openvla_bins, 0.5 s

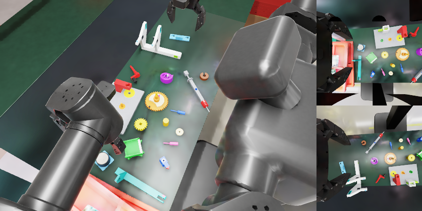R 115 -342 973, 0 52 85, -88 -40 24, 108. L -174 127 709, -1 52 85, 88 40 -24, 108. Camera 886, 0 -52 -85

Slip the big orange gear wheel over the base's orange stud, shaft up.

106 168 125 122 110 98 124 133 132 129 157 123 108 255
